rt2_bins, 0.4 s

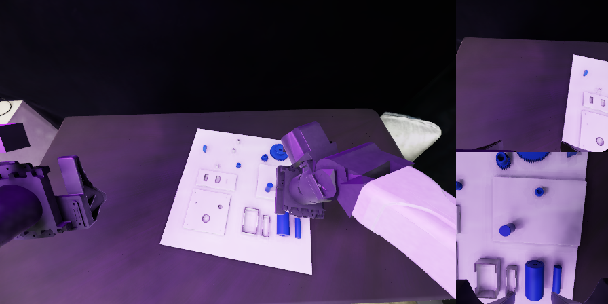R 311 -156 89, 23 -2 -97, -20 -98 -3, 45. L 333 243 230, 73 -1 -68, -1 -100 0, 74. Camera 210 -1 554, 52 -5 -85, -9 -100 0

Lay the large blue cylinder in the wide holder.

0 128 128 128 128 128 128 94 128 128 128 128 128 128 1
